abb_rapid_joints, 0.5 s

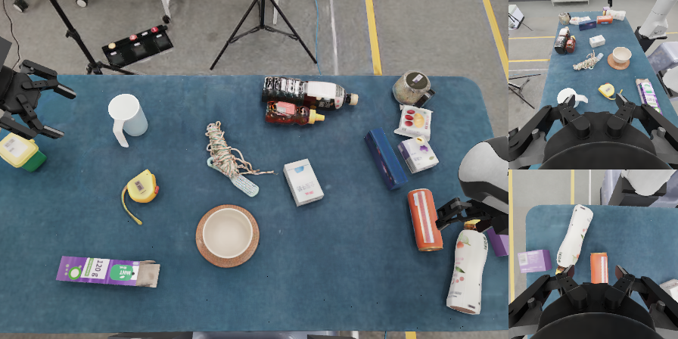R joints -30 -2 1 -147 -3 131 107, 331 -443 124, -23 8 -97, -1 100 9, 85. L joints 4 13 29 -112 -38 96 93, 494 395 247, -2 -64 -77, -100 2 1, 84. Camera 160 0 844, 36 1 -93, 5 -100 1
T_ROB_R: MoveAbsJ [-30.4,-2.1,1.3,-147.1,-3.2,131.2,107.0], vmax, fine, tool0;
T_ROB_R: g_MoveTo 84.9;
T_ROB_L: MoveAbsJ [4.3,13.3,28.5,-112.2,-38.1,95.6,93.0], vmax, fine, tool0;
T_ROB_L: g_MoveTo 84.5;

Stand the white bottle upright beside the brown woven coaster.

T_ROB_R: MoveAbsJ [-34.2,-1.9,-2.1,-147.1,-6.5,132.9,115.6], vmax, fine, tool0;
T_ROB_L: g_MoveTo 85.0;
